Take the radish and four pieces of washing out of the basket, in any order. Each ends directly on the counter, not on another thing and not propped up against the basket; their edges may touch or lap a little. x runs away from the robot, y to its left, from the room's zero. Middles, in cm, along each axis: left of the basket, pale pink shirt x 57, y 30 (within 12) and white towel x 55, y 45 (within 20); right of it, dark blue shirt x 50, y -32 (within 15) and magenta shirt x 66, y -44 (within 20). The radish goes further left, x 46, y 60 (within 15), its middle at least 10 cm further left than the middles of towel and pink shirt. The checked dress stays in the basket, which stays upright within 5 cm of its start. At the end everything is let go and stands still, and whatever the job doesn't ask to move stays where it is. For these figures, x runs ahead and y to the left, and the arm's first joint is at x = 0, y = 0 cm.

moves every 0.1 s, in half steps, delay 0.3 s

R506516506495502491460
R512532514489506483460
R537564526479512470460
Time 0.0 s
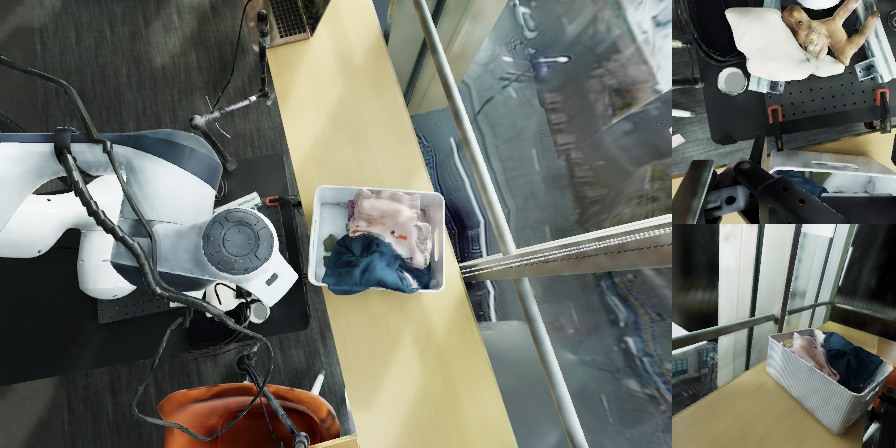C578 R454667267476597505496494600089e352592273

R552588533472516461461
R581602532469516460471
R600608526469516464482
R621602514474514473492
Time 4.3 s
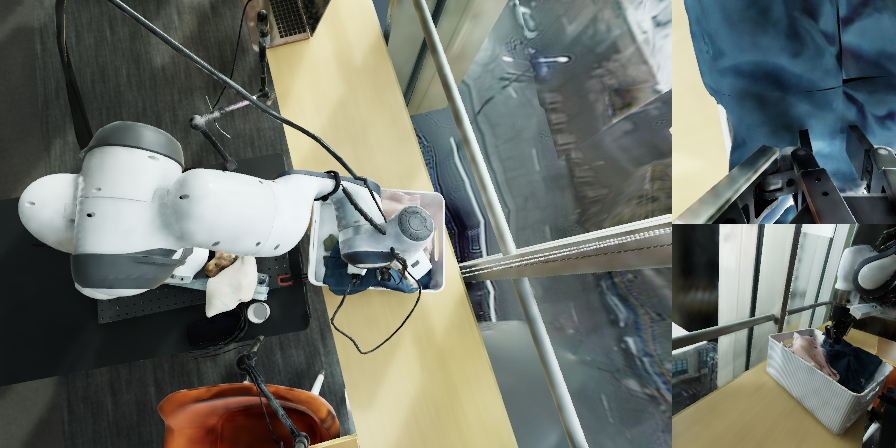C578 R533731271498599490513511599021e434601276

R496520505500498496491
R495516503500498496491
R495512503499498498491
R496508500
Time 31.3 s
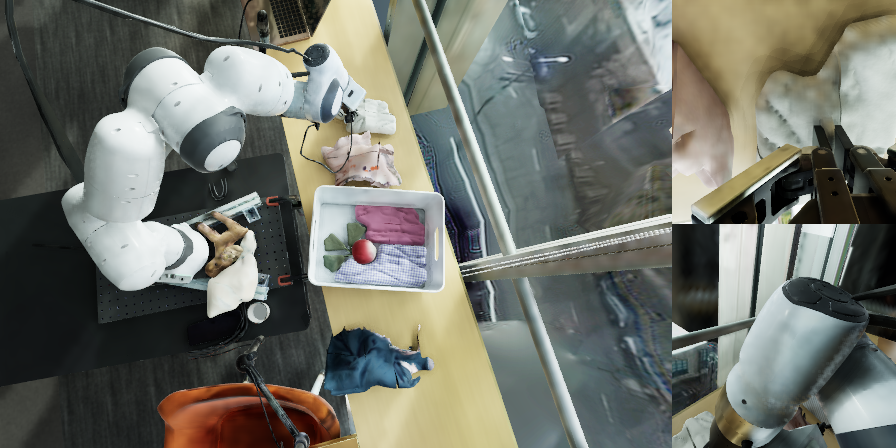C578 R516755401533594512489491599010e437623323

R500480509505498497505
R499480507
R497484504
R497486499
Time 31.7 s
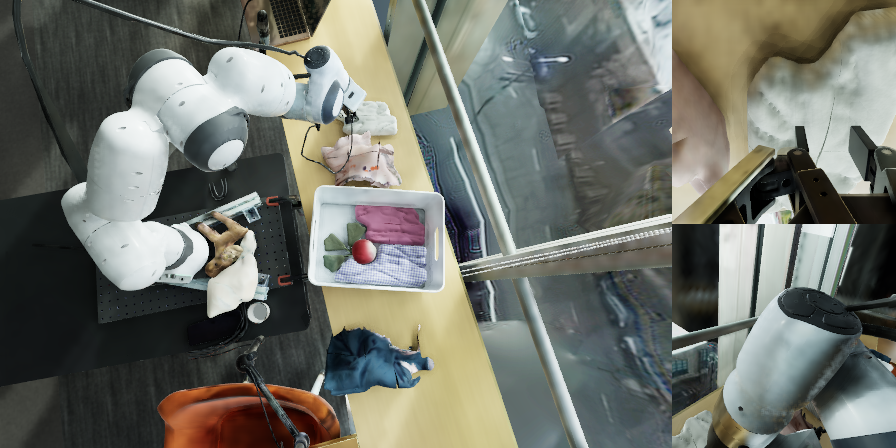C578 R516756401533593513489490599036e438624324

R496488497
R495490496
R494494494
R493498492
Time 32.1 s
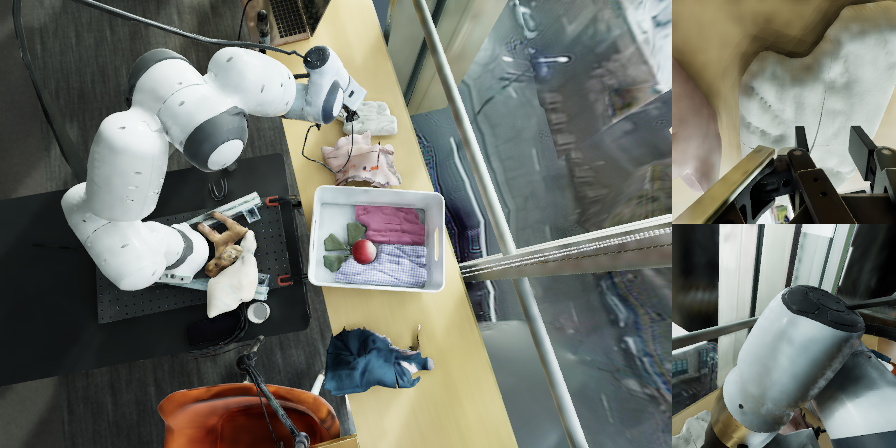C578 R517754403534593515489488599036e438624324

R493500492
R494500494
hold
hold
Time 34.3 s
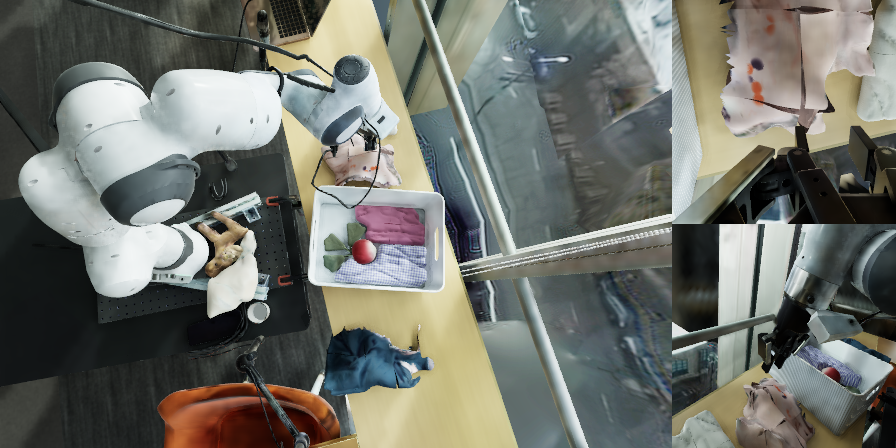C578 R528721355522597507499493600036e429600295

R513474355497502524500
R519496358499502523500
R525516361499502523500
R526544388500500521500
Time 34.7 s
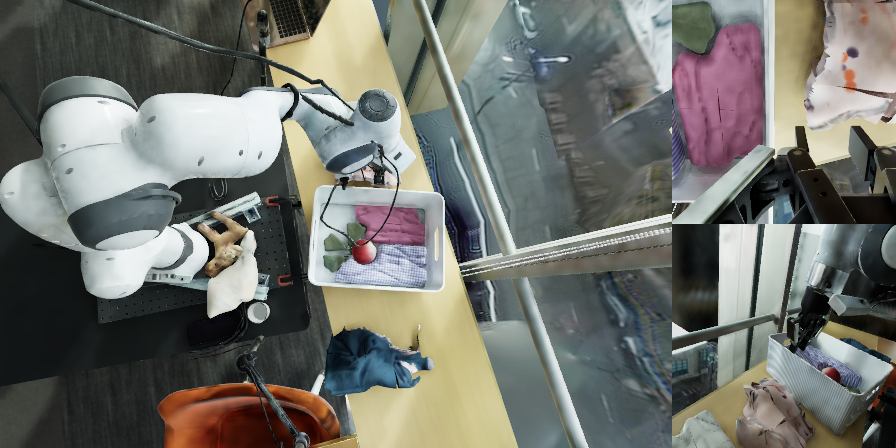C578 R531718333515599504503496600036e427597288

R529568414502500520500
R524574455504498516500
R521572484505496513500
R518548504506496511500
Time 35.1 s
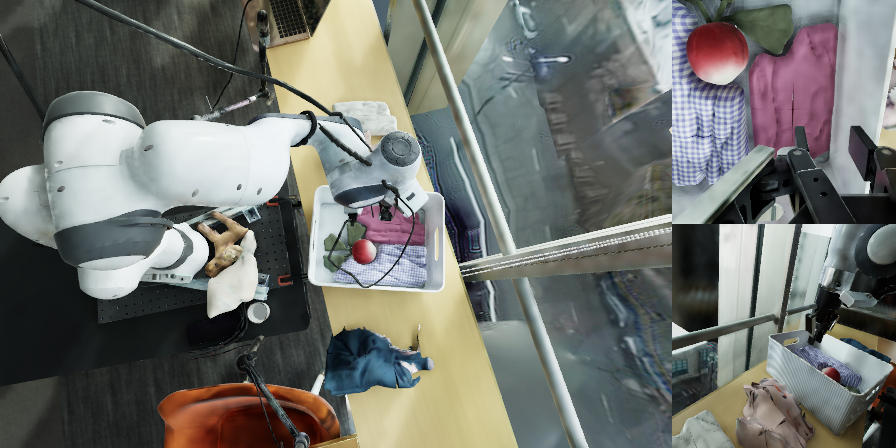C578 R534720309507600499507500600036e428597283

R520526512506496506500
R521510514506496503500
R518502513505496502500
R517502514506496503500
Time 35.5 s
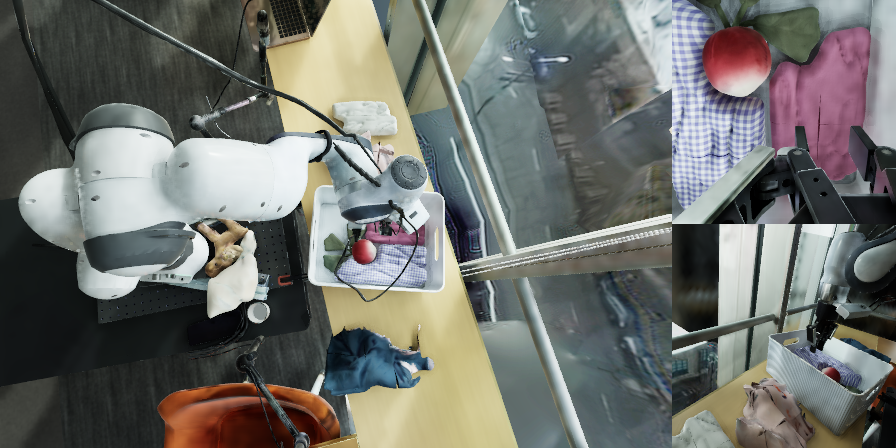C578 R534730303502600499507501600036e434601282

R516504512505496504500
R511506512505496504500
R506506511505498504500
R502504508
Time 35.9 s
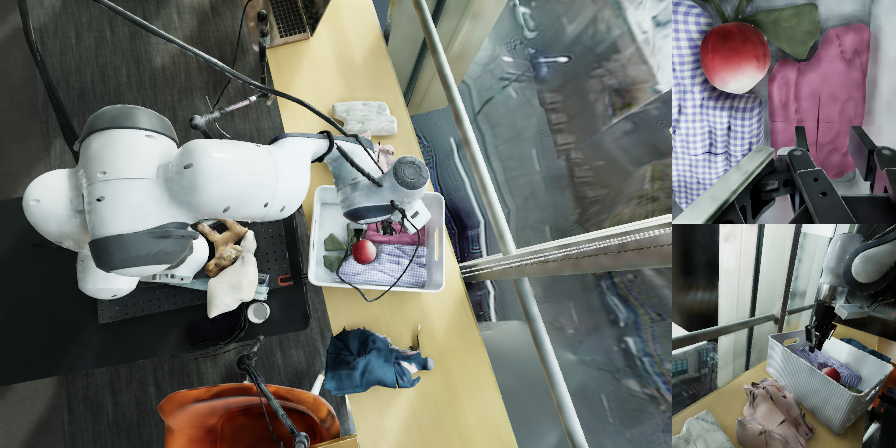C578 R536729304502600500507500600036e435602282

R498500505
R496498502
R496496497
R496498497
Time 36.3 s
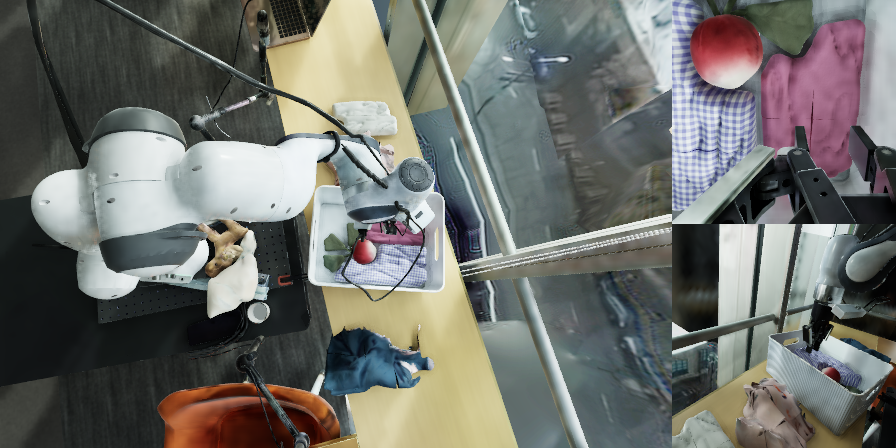C578 R537730305501600501506499600036e437603282

R496498497
R496498497
R497498499
R496498500
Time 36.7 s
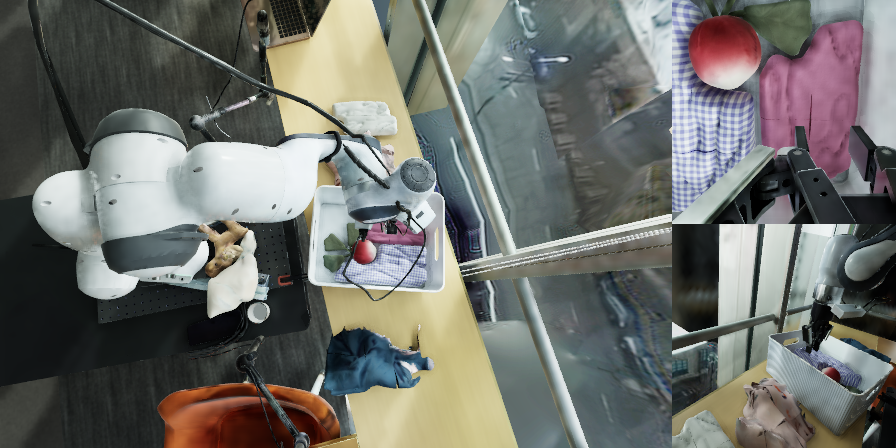C578 R537730305500600502506498600036e437603282

R496498500
R497498499
R497498499
R497498499
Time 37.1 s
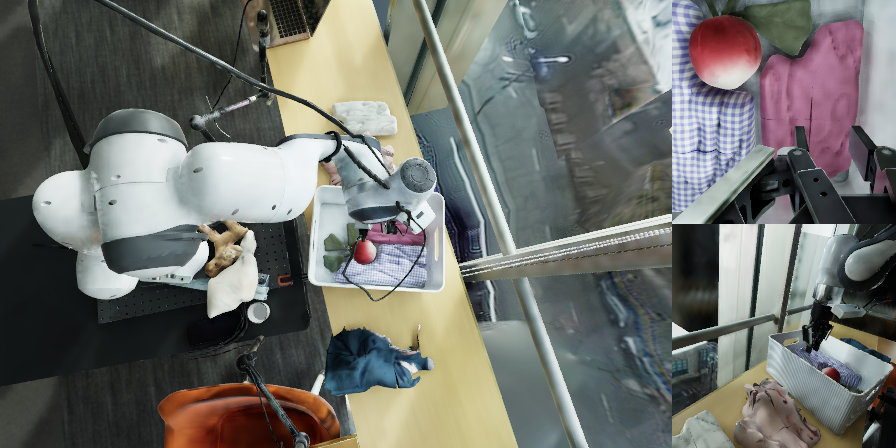C578 R537730305500600502506498600036e437603282

R500518500
R504540500502500499500
R512578501506500499500
R522610502510500497500
R527630504509500495500
R527636504507500496500
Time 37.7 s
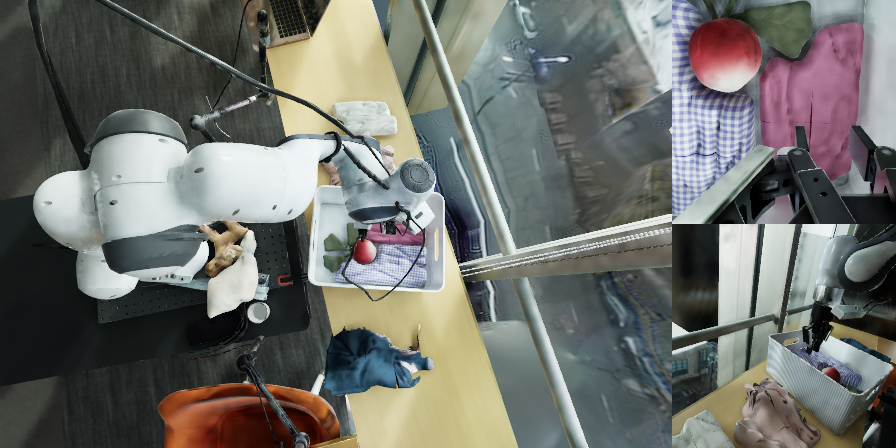C578 R536733305499600502506498600036e439605282

R524614507
R526588506
R525564505502500495500
R522550502501500493500
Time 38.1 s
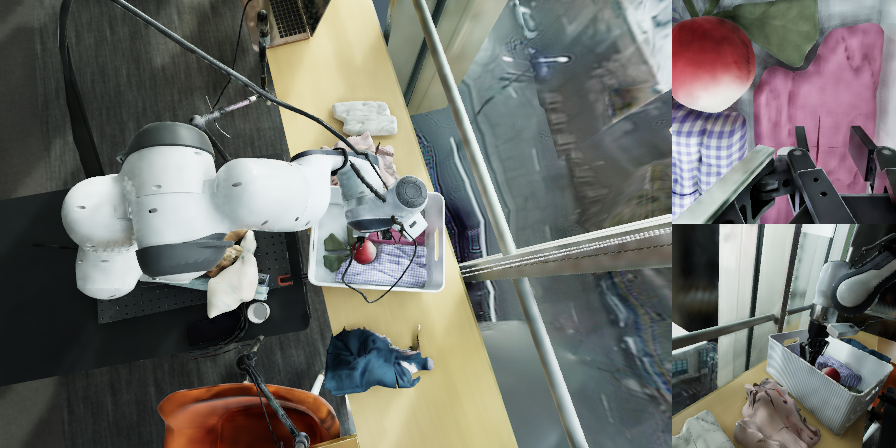C578 R536748305498600506506495600036e445611281

R521534500499500494464
R522522499499500494464
R522516499499500494468
R521514498499500494478
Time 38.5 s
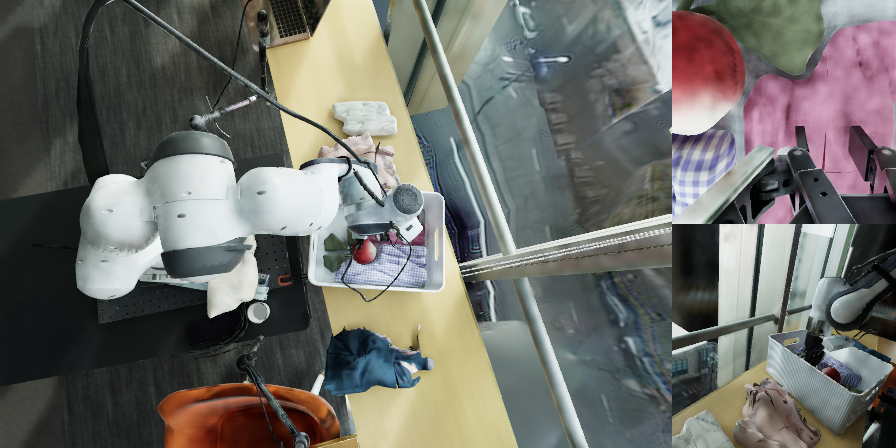C578 R536757306498600507506493600034e449616281

R520516498499500494489
R517516498499498494491
R517514498497498495491
R515512499497498495491
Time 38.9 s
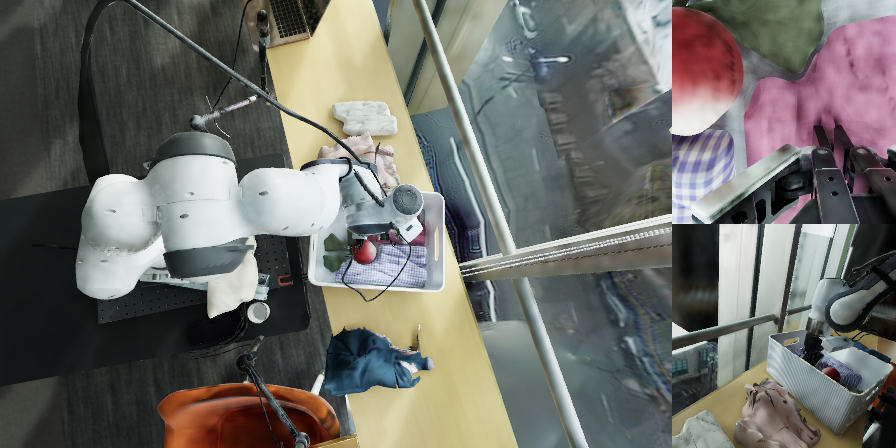C578 R536758306499600507506493600009e450617281

R513510500
R509510500
R508506498
R508506498
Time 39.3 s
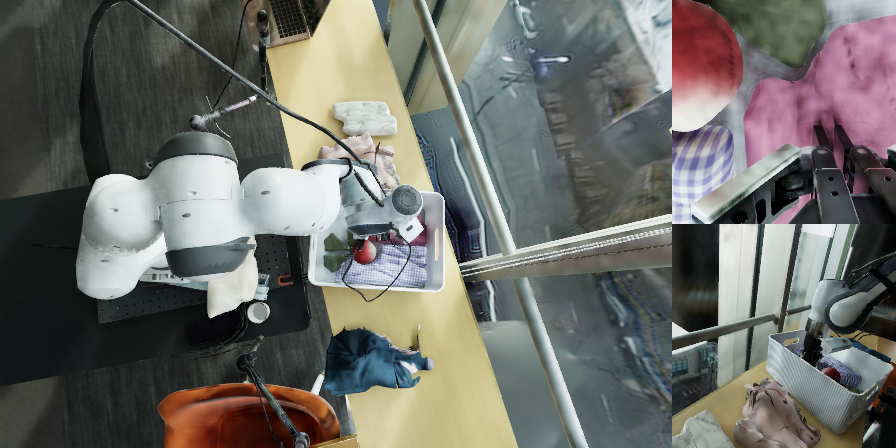C578 R538759306500600507506493600009e450617281

R506506499
R506506499
R506504499
R506504499
R504504498
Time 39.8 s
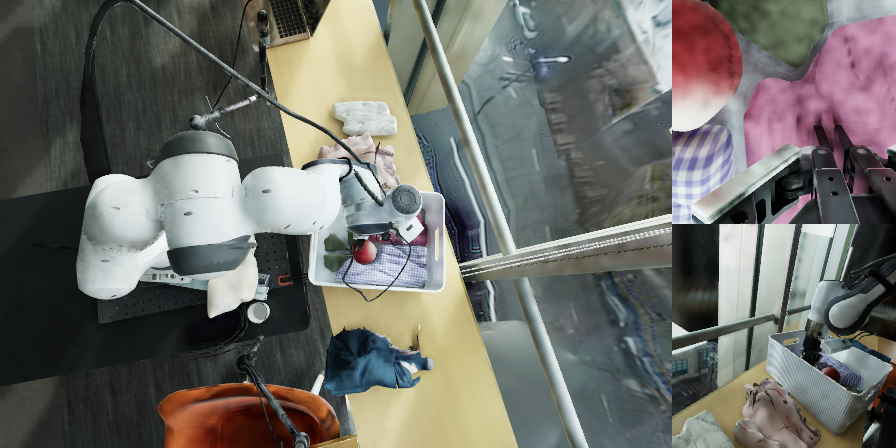C578 R538759306501600506506494600009e450618282

R504504498
R504504498
R504504498
R504504498
R504504498
R502504499
R502504499
R502504499
R502504499
R502504499
R502504499
R502504499
R502478499
R502454499
R500408500497502499491
R494364501496502500491
R485320501490504503491
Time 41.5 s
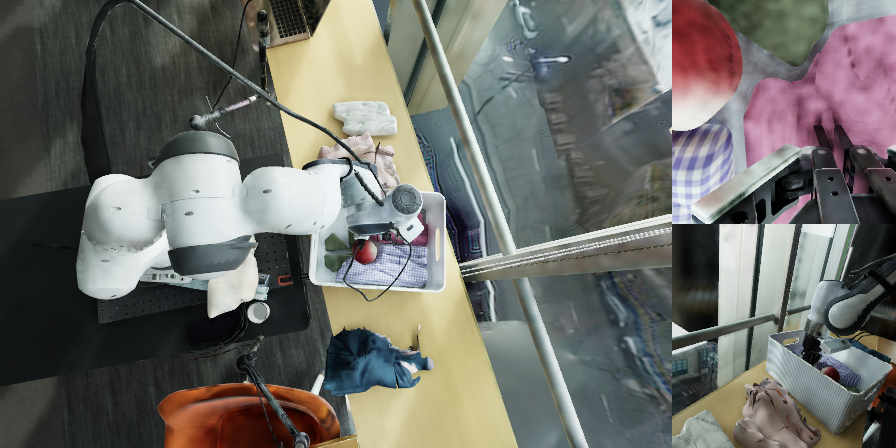C578 R539759306501600506505493600009e450617282

R476290502486508503491
R467280490482510505491
R461284478480512506491
R463302445485510510491
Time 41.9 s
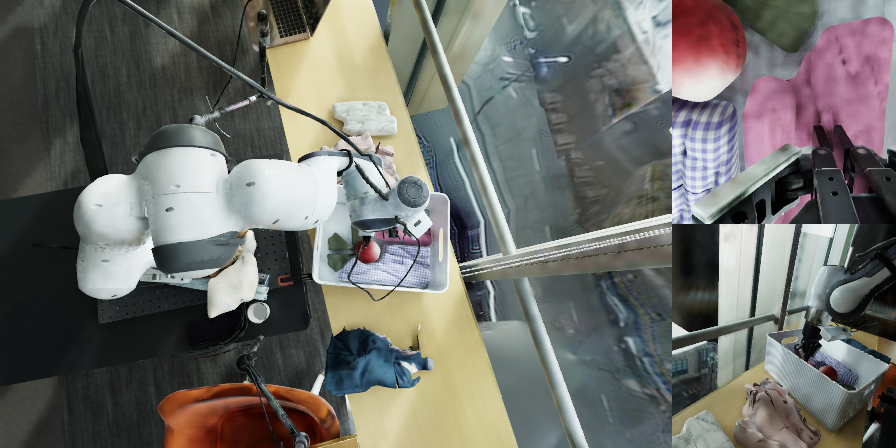C578 R543742307505600505505495600009e444611283

R471318416490510515491
R480342383499506519491
R487360366506502520491
R493380356518496520491
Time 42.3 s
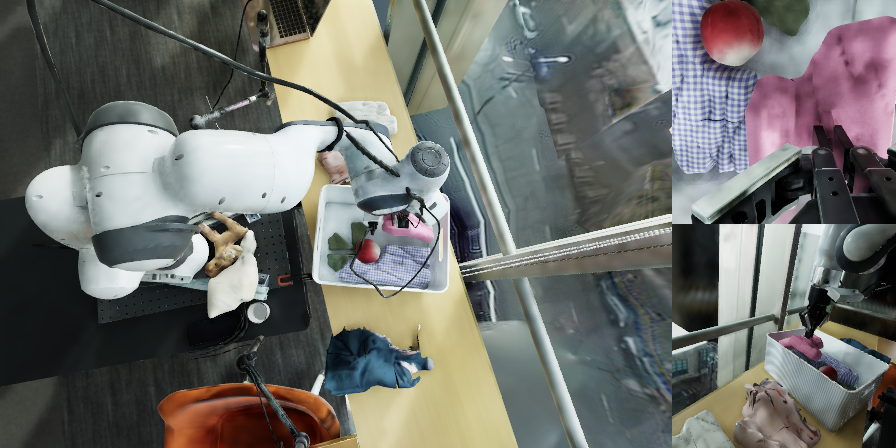C578 R544713303504600498509502600009e434601283

R495392355524494519491
R496406357530492513491
R501416359534490509491
R501434359538490502491
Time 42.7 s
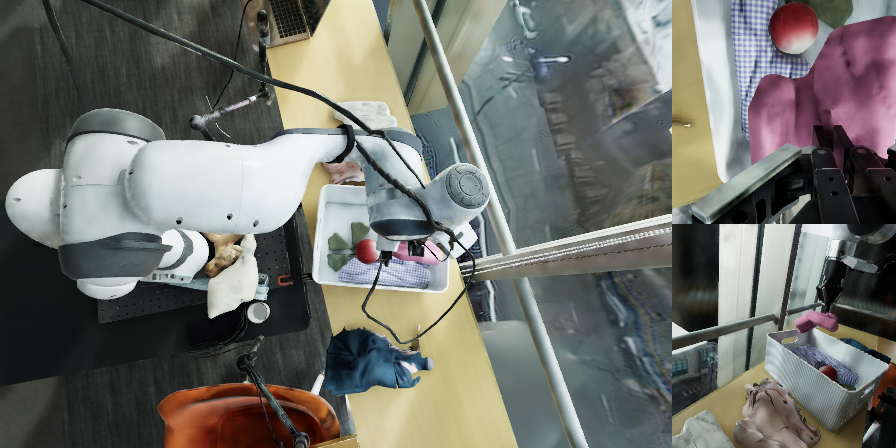C578 R546695279499600500509500600009e431599277

R502446356538488495491
R501464354538490486491
R500476352537490480491
R502496356531492477491
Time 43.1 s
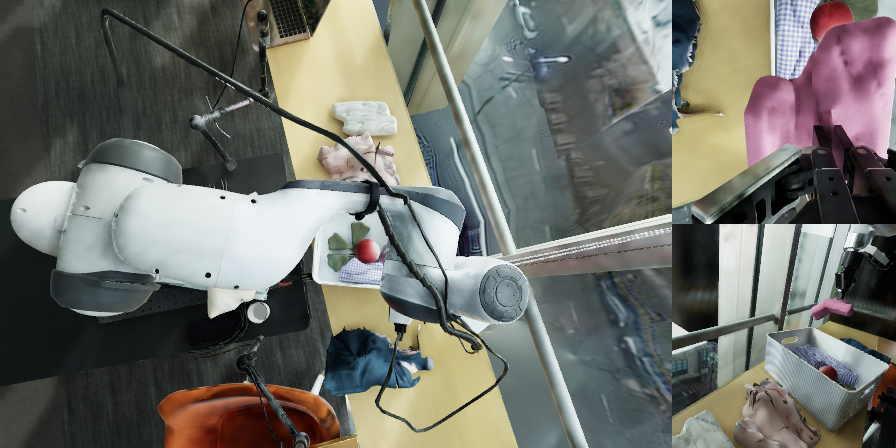C578 R549686257499599513505487599009e433601269

R510510358524492473491
R524532367512496475491
R535548372503498476491
R545564381491500480491
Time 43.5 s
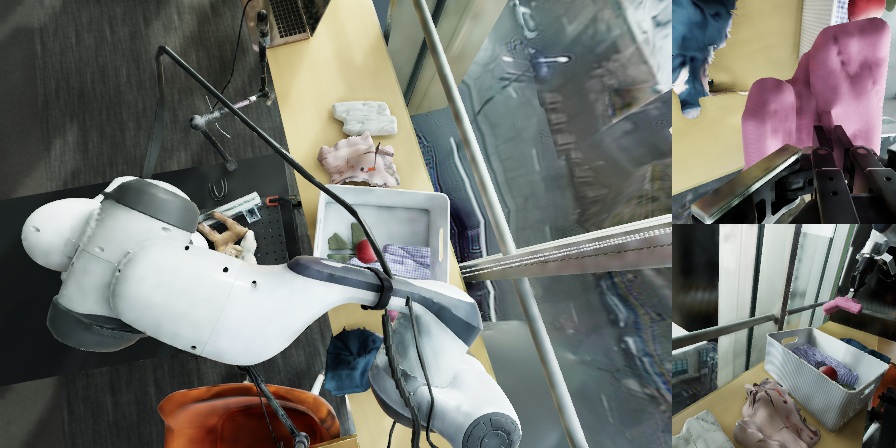C578 R550687226511596527499473596009e435606257

R551574384484502483491
R551578384477506487491
R548580379472508490491
R538578368466508491491
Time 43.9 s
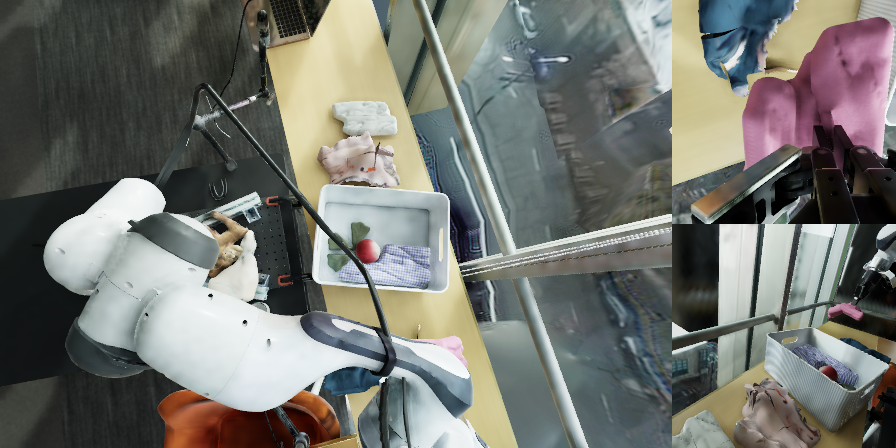C578 R554697206520595524496477597009e439612250

R531576363463510490491
R518578361464510488491
R508580359466510487491
R500590382472508490491
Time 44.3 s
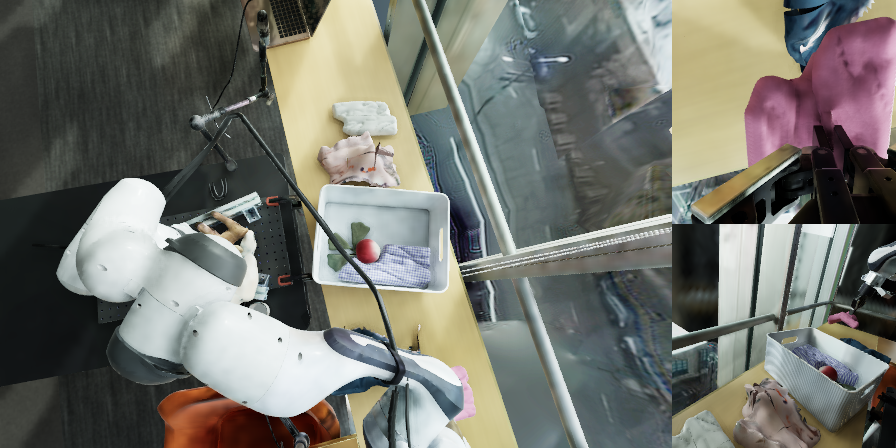C578 R562715184528596504501496600009e446623245

R495602403479506491491
R497602440489504492491
R499598464495502496491
R501582481
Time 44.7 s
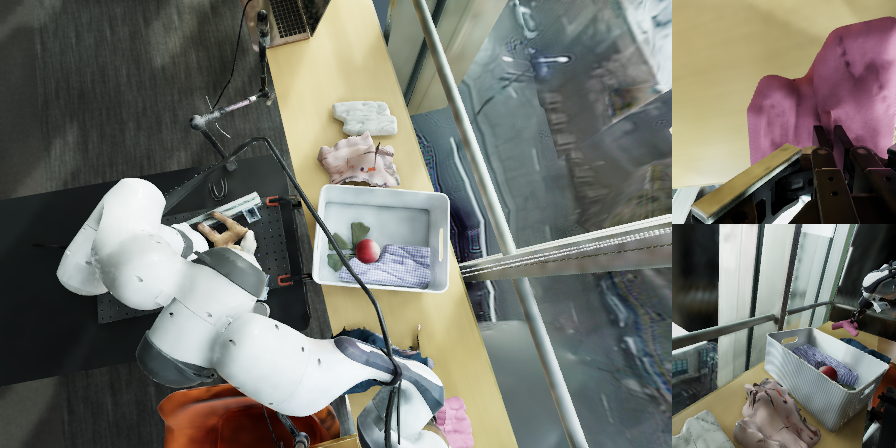C578 R562729166532594487505512599009e450633242

R506566490
R507546492
R506536494504502495491
R504516495507502496527
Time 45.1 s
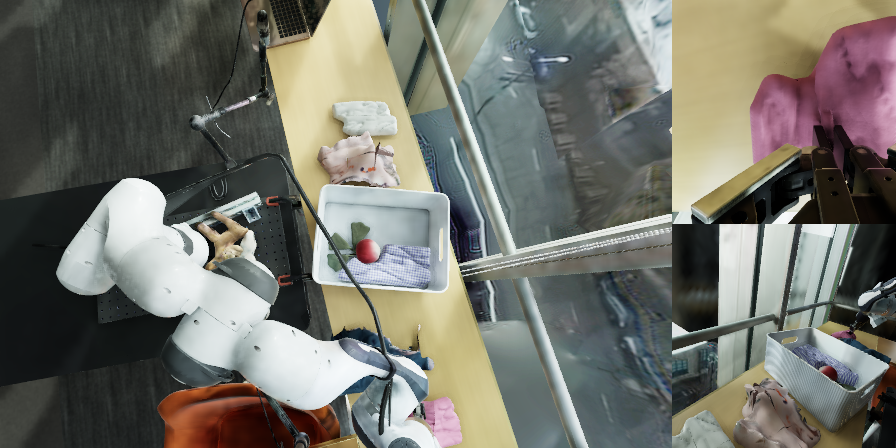C578 R561749161533593482505518598009e453644239

R501506497507502496527
R499500498507502496525
R498492496507502496515
R500486496507502496505
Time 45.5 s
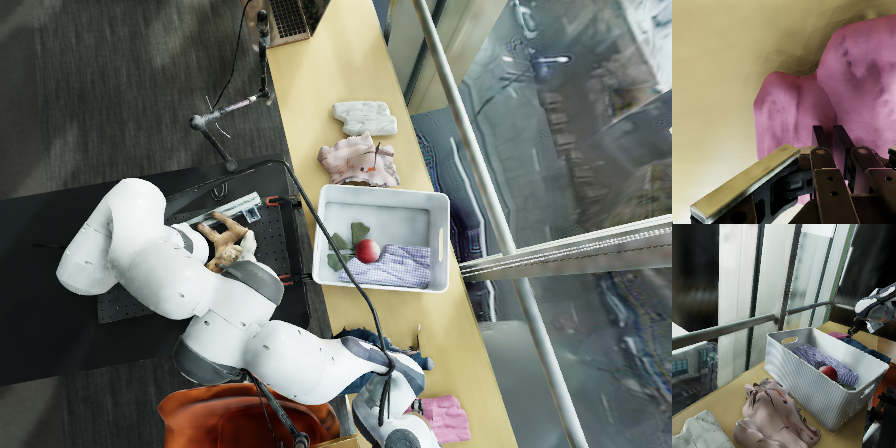C578 R562755161533592481505519598020e454649238

R501484497507502496500
R499486498508502498500
R496490502506502499500
R494494506
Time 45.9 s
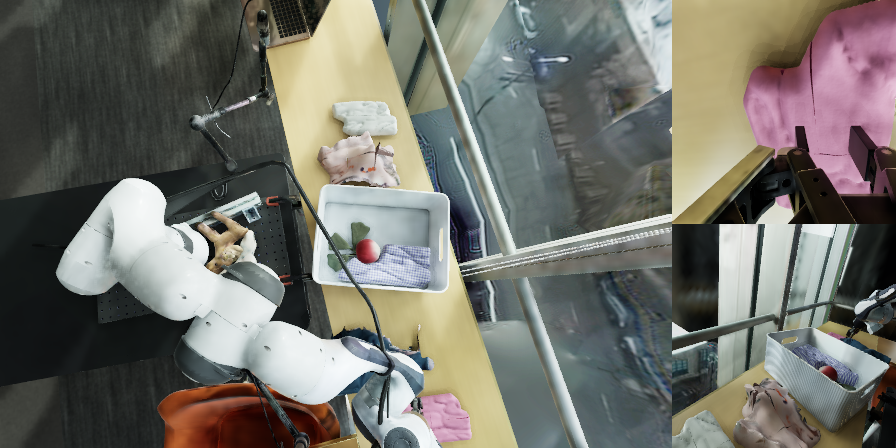C578 R562755160534592481506518598036e454650238

R494496510
R495496512
R496496509
R494496506
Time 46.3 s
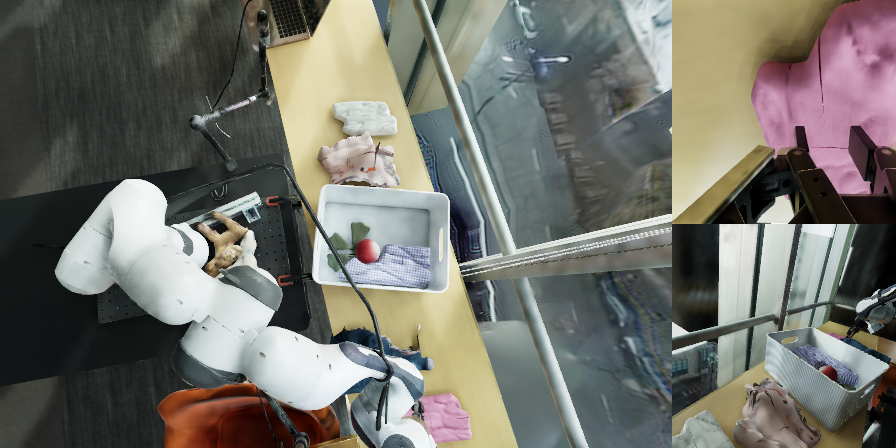C578 R562754159536592482507516598036e453650236

R495500503
R495502503
R495504503
R496502502
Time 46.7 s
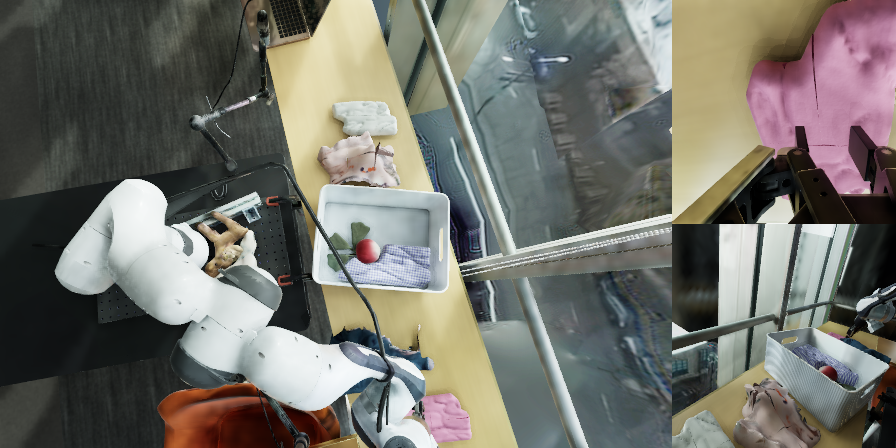C578 R563753160535592484506515599036e453649236

hold
hold
hold
hold
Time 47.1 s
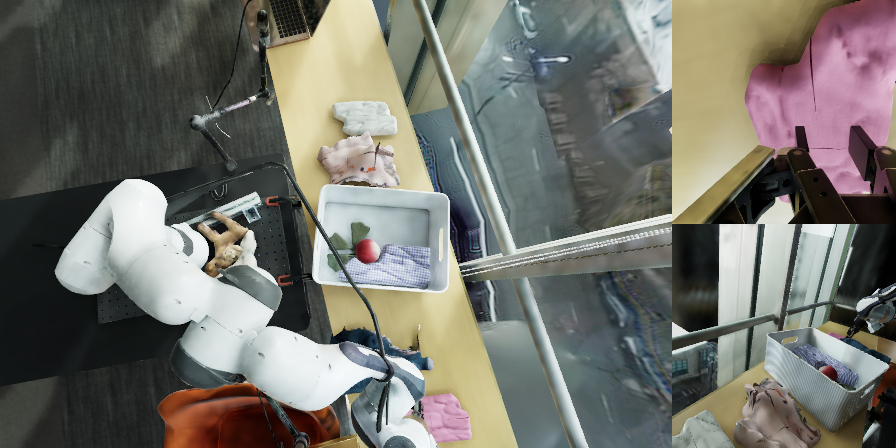C578 R562754160535592484506515599036e453649237

R493478504498496501540
R485456510496494500540
R462428539488482502540
R439410565481472503540
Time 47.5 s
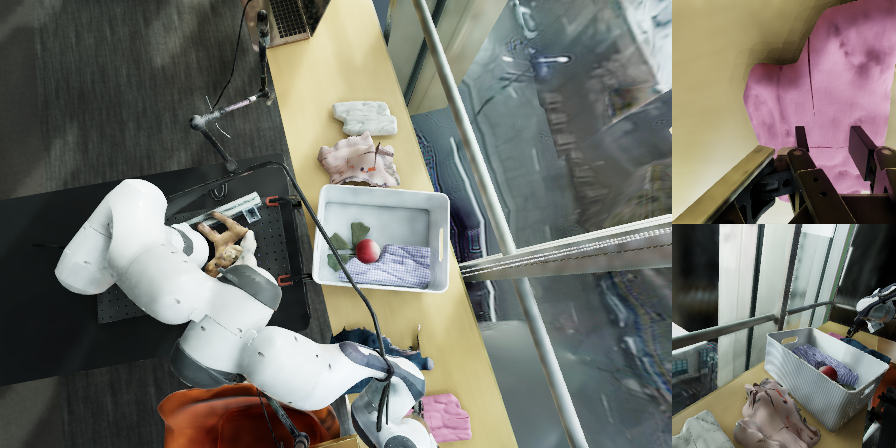C578 R562753161535592484506515599037e453648237

R413406599474462507530
R392410624469454510520
R383418645466452516510
R380426658465452519500
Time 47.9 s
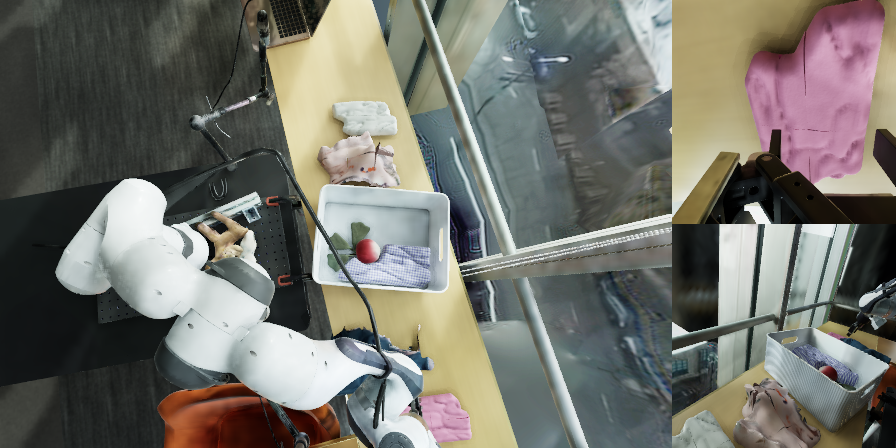C578 R558743166536591482495522597078e450634242

R398432669468456522500
R419432673471458522500
R447434676474468523500
R471436674477474521500
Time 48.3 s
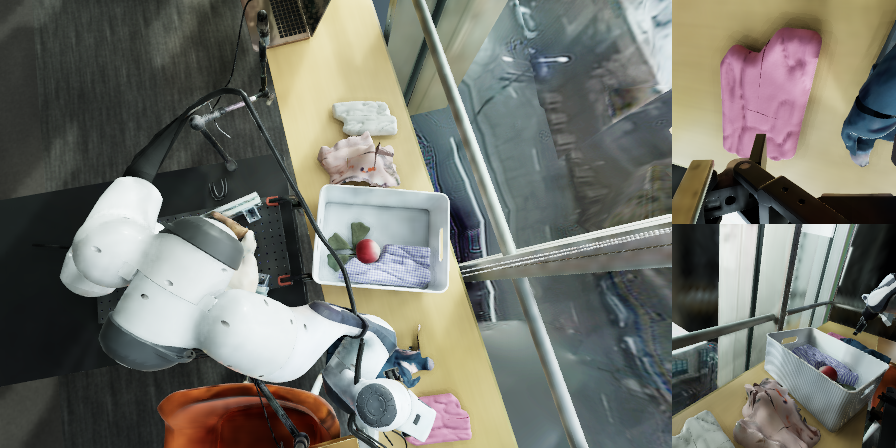C578 R544732187533591475468536588088e442614256

R488442672481482524500
R500444668484488525500
R500446661486494524500
R498448656488496520500
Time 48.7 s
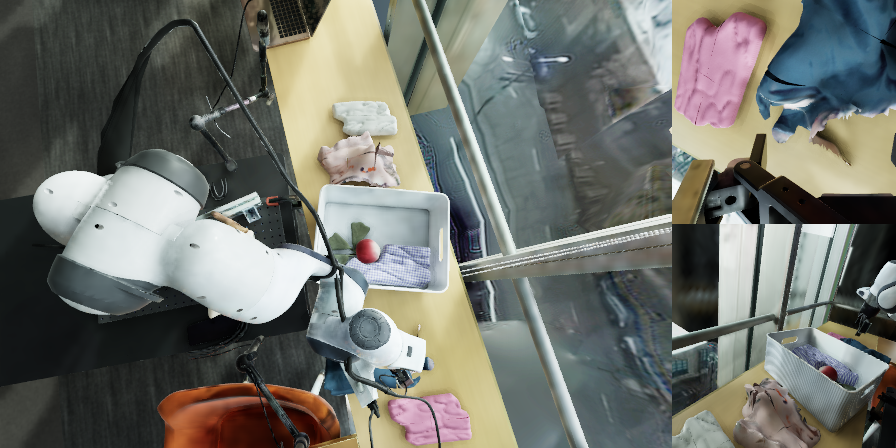C578 R538725212526592470451540577088e435602271

R489458652489498517500
R485464649491500516500
R479482650492500515500
R477498656494500514500
